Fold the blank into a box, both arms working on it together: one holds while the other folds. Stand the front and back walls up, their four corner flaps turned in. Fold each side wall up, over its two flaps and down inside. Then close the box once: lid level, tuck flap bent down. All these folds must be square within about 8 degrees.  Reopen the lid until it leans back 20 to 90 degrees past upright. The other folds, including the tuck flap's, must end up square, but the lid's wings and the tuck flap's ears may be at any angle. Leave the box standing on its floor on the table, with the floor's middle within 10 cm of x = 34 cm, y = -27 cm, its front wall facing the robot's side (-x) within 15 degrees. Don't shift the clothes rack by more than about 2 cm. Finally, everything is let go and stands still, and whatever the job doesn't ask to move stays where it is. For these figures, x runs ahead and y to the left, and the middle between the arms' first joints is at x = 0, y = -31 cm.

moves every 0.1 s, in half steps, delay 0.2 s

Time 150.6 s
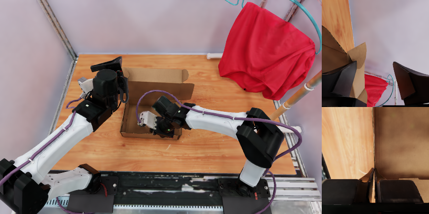C560 R495704332450586504505499600002 L457641377486526595490404525086

L488480496496508500500
L481472497497508501500
L471466499500508500500
L466466501501508498500
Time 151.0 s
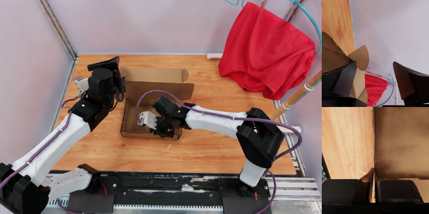C560 R495704332450586504505499600002 L454640377487528595491404527086

L479474501501508498500
L487482503501510498500
L492488503501510498500
L487488503501510498500
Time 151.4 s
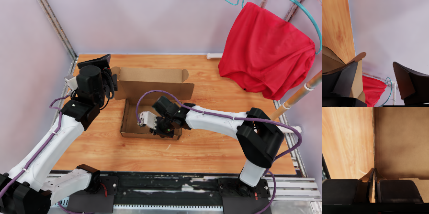C560 R495704332450586504505499600002 L447638377485528595491404527086

L493490501501508498500
L497494501501510498500
L501500503500508500500
L496504503500508500500
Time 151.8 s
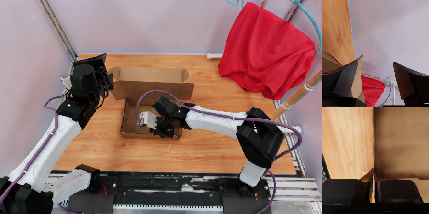C560 R495704332450586504505499600002 L443637377486528595491404527086

L495506502500506500500
L494508504501506498500
L498504504501506498500
L505500503501508498500
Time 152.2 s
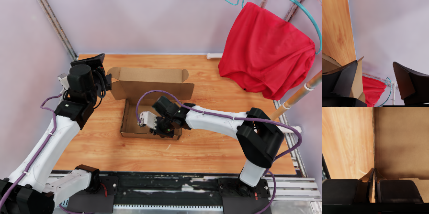C560 R495704332450586504505499600002 L441638378486528595491404527086

L510496503503508499500
L512496504503508499500
L510496503503506499500
L510496503504506497500
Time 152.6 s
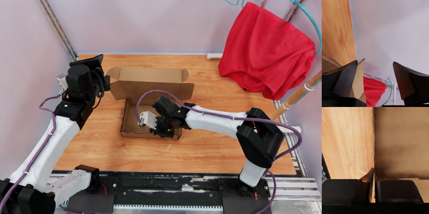C560 R495704332450586504505499600002 L440639378487529595491404528086

L508496502
L505498503
hold
hold
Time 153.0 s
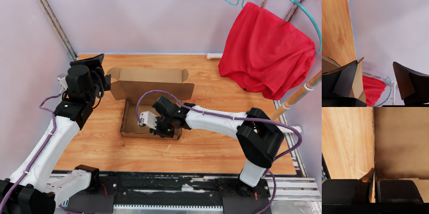C560 R495704332450586504505499600002 L441638378488528595491404527086

hold
hold
hold
hold
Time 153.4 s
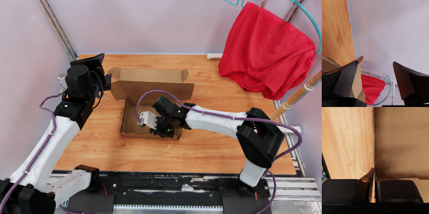C560 R495704332450586504505499600002 L441638378490527596491404526086

R500502500500502500529 L497518471488508496474
R500502500500502500529 L494532441479518492474
R503504499499502497525 L480542429456528471465
R475488519508502511500 L473546428436534450484
R464448531513504518500 L483560444417540434489
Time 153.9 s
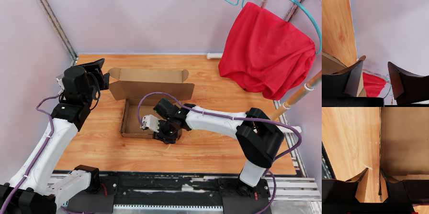C560 R501707327458591498505505600029 L440639375493530595490405530059

R462416535515506519500 L506568452408546420500
R457384545520518523500 L539582453404554411500
R445354560528530530500 L555588449401556408500
R454362560537562537500 L556576468409550409500
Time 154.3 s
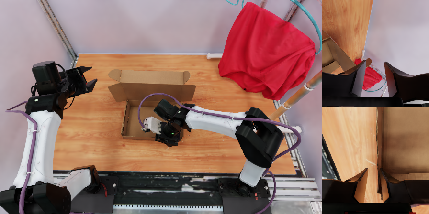C560 R504707325464593494506509599030 L429645371513558581472424559045

R474382552543588539500 L548556489420542415500
R495410540546614541540 L551536497444528438485
R506430537548630542540 L555524492467518459485
R496442561551642546540 L562510484484510474488
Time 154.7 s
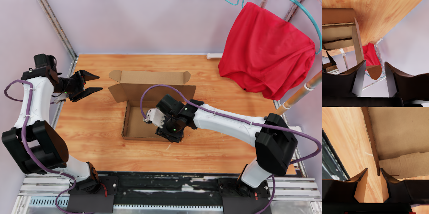C560 R506696327463593507524502597030 L431660371548574548466466588045

R489442584554648549519 L564504489493506483500
R481450609556650553514 L564516492491506487500
R480458620556646553505 L561518495492502489500
R473466621554628548500 L544506497494500490488
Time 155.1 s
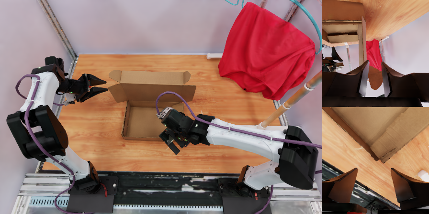C560 R517694325480589542576487564083 L437668372561572534469482593030

R467472620550612543500 L530496495494498490488
R455456603546578541500 L517484493496498491491
R451454583541552539500 L513484491496498491500
R456456574538534535500 L515484488493500492500
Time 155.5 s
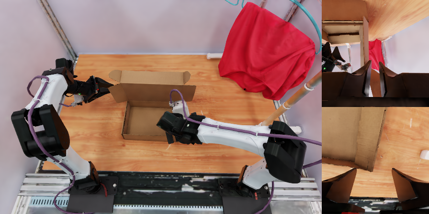C560 R520696332505581558597484515085 L443672373562571532471483594019

R455456571536526531500 L514484485493500492500
R454458569535520529500 L514486485493500492500
R454458569533518528500 L512486486495500493500
R454458564533514528500 L509490491496500496500
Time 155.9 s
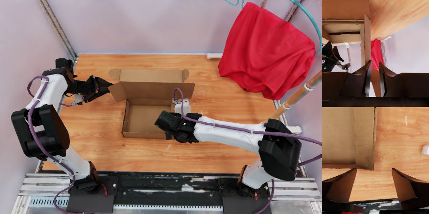C560 R520696334509579560599487503085 L443671373563571533470483594018

R454458560531512527500 L505496494
R453460557529510526500
R453462548526508524500
R453466535520502523500
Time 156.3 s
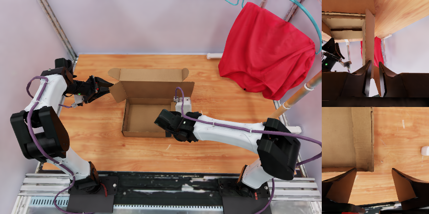C560 R520696337511576564599488497085 L444669372564570532469486594018

R458472521514500521500
R469484513508498515500
R478490504504498511500
R485492504503498508500
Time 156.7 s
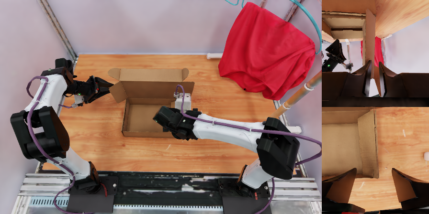C560 R517693342509571570600495493085 L444669372565570531469487594018

R491494500
R497498496
R500498496
R501500494
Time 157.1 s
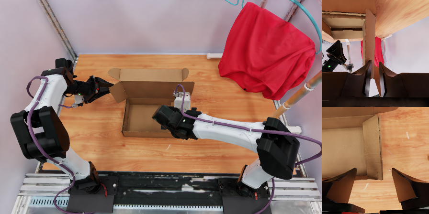C560 R514692343506570571600499493085 L444669372565570531469487594018

R501500494
R503500495
R503500495
R503500495
R503502495
R503504495
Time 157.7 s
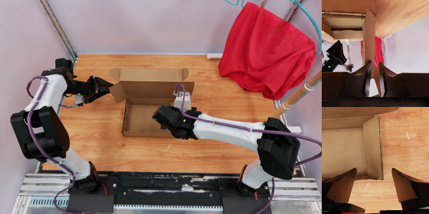C560 R514691343505570572600499493085 L444669372565570531469487594018

R503506495
R503506495
R499520502498498499500 L484484487498502499500
R498534508500496500500 L471468474496504498500
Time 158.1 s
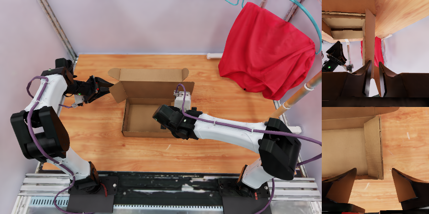C560 R514691343505570572600500493085 L444669372565570532469486594018

R498548513 L454450475498500499500
R501560516501494498500 L443442480498496499500
R499548515 L459458484
R502554519 L474470480496488496540
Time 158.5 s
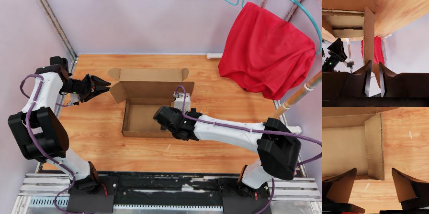C560 R514693343503570572600501495085 L440665371564570532469485594018

R503558521499496497500 L488484476493480492540
R508564520 L494488472493474492531
R512564515496498494500 L497486471496470491500
R512556513496498494500 L497482479499472493500
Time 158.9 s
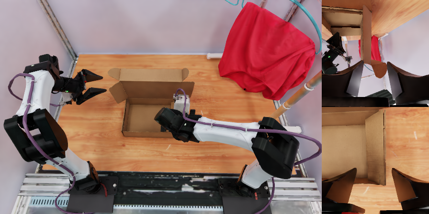C560 R513698345501569572600502497085 L435661369562570535464486592057

R508544511 L495490488498478495500
R506536510 L496498491497480496500
R507530508 L498504490497484496500
R508526506 L502506483497484496500
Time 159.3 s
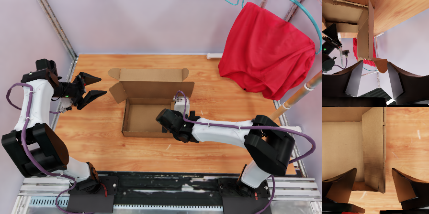C560 R514703346501570571600501498085 L436658366560569541454487588059

R509526504 L503502481498486499500
R512526504498500495500 L505502482498486499500
R510524503498500495500 L502504487498488499500
R506514501 L499508493497492501500
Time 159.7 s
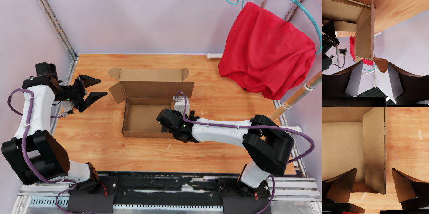C560 R514704346500570571600501498085 L437658364558568544449488585059

L496510498497494501500
R496498503 L496510498
R499498502 L496512498
L496512496
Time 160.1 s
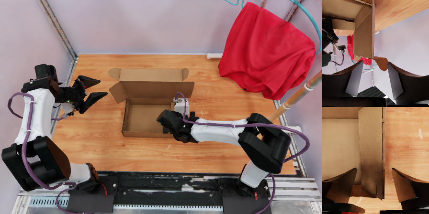C560 R515707346502571571600499499085 L437657363557567547445489583059

L498510495
L497504496
hold
hold
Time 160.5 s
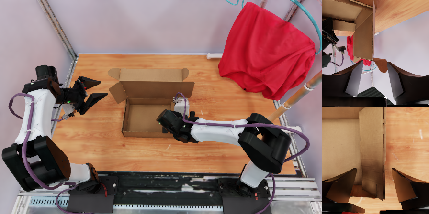C560 R515707346502571571600499499085 L437659363557568546445490583059

hold
hold
hold
R501498498500500500480 L508510511502502501500
R503498499500500500480 L514518521504504502500
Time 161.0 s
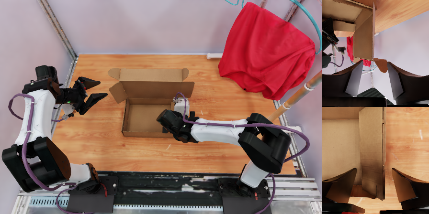C560 R515707346502571571600499499085 L437659363556568547444489582059

R503498499500500500464 L522528527505504503500
R505498498500500500478 L525536530504504502500
R505498498500500500465 L520540530502504501500
R505498498500500500478 L516536530
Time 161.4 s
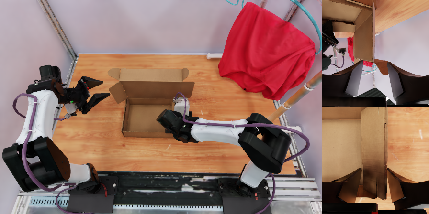C560 R515707346502571571600499499061 L439660364557568547446487583059

R502494501502500501485 L511532528502502501500
R502494501 L507524521
R502494501502500501474 L504522518
R502494501502500501474 L505524516498502499500
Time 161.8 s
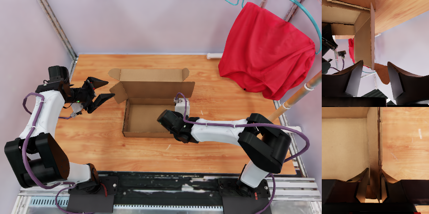C560 R516708346502571571600498498026 L443665367557567547449485584059

R502494501502500501483 L508528515
R497492501501500503494 L509530513494504499500
R498492499501500503494 L510530512
R498492499501500503494 L508524511
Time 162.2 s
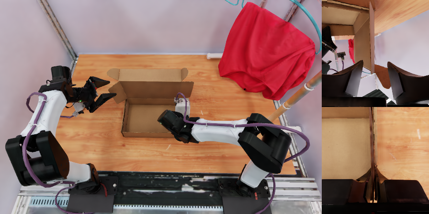C560 R517708346503571571600498498007 L444666368558567547449485585059

R497494501 L504518509498500499471
R497494501 L501516507498500499471
L499514506496500498478
L500512504
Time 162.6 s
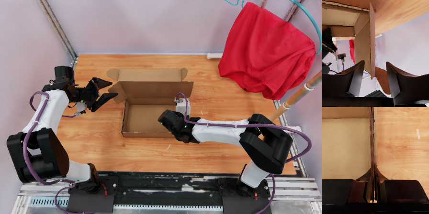C560 R517707346502571571600498498007 L445668369558567546450485585042

L500512504
L500510504
L500506504
hold
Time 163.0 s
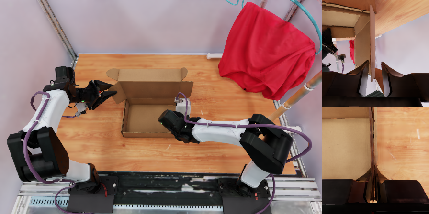C560 R517707346502571571600498498007 L445669369558568545450486586030

hold
hold
hold
L500498500502500501470
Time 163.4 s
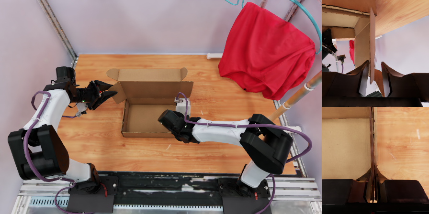C560 R517707346502571571600498498007 L445670370558568544450487586030

L500498500502500501470
L500496500502500501480
hold
hold
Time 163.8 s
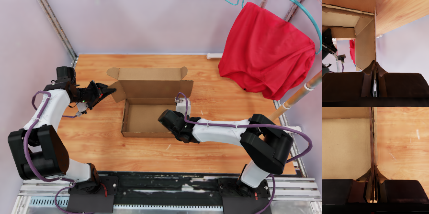C560 R517707346502570571600498498007 L445670370559568544451487586002

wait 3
L500500496500502500499
L501500494
L499500497500516504499
L499500502500530504499
L497498505499542506499
L495500506499548506499
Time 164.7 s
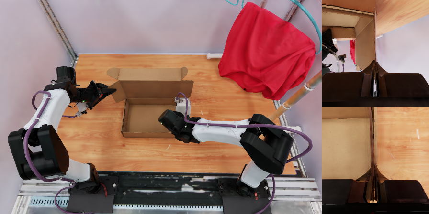C560 R517707346502571571600498498007 L445670370559568543452487587002

L493498501501550507499
L495496497503552508499
R498498504502500501523 L495496497504552506499
R498500504502500501523 L495496497502552505499
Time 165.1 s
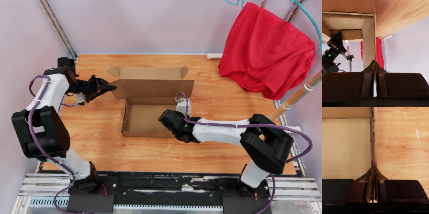C560 R517707346503571571600498498007 L445670373564571529472486595002

R502500501501500498521 L496496500502550505499
R506504496497500496500 L498496499500550504499
R507464490 L501496489498538504499
R507424486 L503498481497526501499
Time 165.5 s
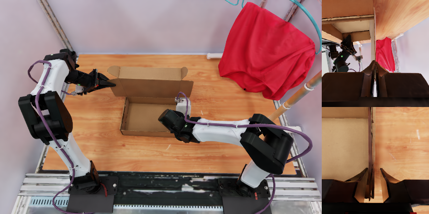C560 R517707346502571571600499498029 L444669377567573516494483598002

R503386481499498497500 L504498475496514500499
R499366475499496497500 L504498479494508499499
R516394468496480494500 L503498481494506499499
R539430463493464487500 L505498482494506499499
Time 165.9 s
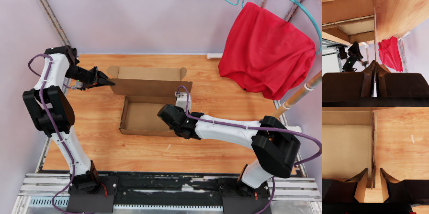C560 R515695347500569572600502499029 L443670377567574511505481598002

R565468464491450482500 L503498486494504499499
R573486465489440481500 L503498490495502497499
R580508471489436481500 L503498495
R572516473489430481500
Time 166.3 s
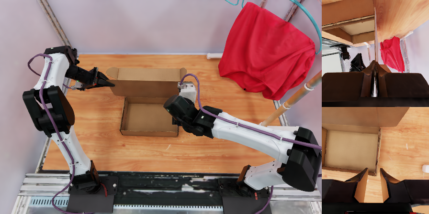C560 R517677345487567573599506512029 L443669376566574508508482598002

R564524474492426485470 L503498504
R557524475493422487470 L503498504
R555528476494422490480 L503498504
R550528476493420492500 L503498504
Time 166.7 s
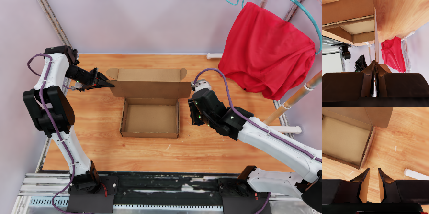C560 R531674344474569568594501535010 L443669375566574507508484598002

R552534477492422494500 L503498504
R553540475490424493500 L503498504
R529542470488438496500 L503498504
R502538465487450498500 L503498504
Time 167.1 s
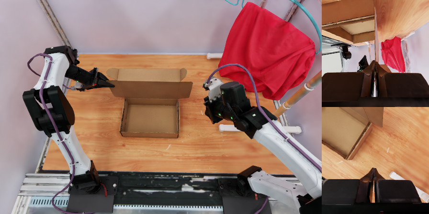C560 R543673346459568560582498557000 L443669375566574507508484598002

R480534463488462501500
R478532469488474501500
R483530476488482501500
R487530478488486501500
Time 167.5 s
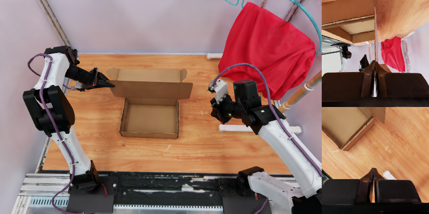C560 R547674345451570553571497570000 L443669375567574507508484598002

R489530481488490501500
R493524483491494500500
R496514489495496502500
R497502496
